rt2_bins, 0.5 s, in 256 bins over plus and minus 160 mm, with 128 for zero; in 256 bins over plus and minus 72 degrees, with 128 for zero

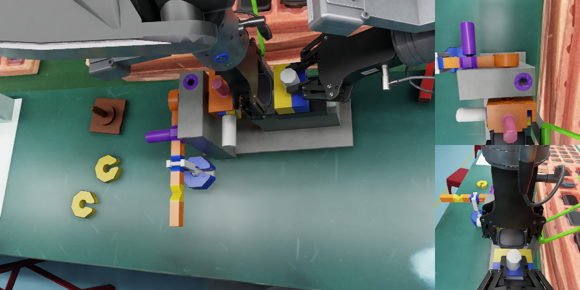R 355 -101 173, -6 86 -50, 100 7 0, 20. L 350 -45 158, 3 -1 -100, 100 7 3, 52. Camera 149 -197 696, 21 34 -92, 8 -94 -34

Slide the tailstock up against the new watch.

0 127 137 129 128 128 128 207 129 133 127 127 127 129 147
